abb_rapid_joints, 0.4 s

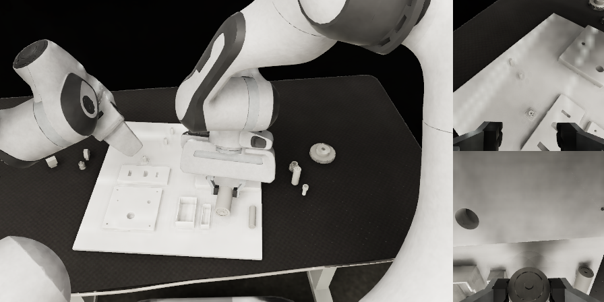R joints 12 30 11 -127 15 132 67, 404 -37 45, -47 11 -88, -21 -98 -1, 32. L joints 47 31 -48 -140 -2 174 110, 527 176 109, 23 -37 -90, -84 -54 1, 46. Camera -122 3 726, 69 -5 -73, -7 -100 0
T_ROB_R: MoveAbsJ [11.7,30.1,11.0,-126.7,14.6,131.6,66.9], vmax, fine, tool0;
T_ROB_R: g_MoveTo 32.3;
T_ROB_L: MoveAbsJ [46.7,31.1,-48.4,-139.8,-2.3,173.6,109.8], vmax, fine, tool0;
T_ROB_L: g_MoveTo 45.5;

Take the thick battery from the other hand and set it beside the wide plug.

T_ROB_R: MoveAbsJ [10.8,30.6,11.3,-120.4,20.5,126.2,73.5], vmax, fine, tool0;
T_ROB_R: g_MoveTo 0.0;
T_ROB_L: MoveAbsJ [32.3,21.2,-42.8,-142.3,-3.7,172.0,97.3], vmax, fine, tool0;
T_ROB_L: g_MoveTo 50.8;
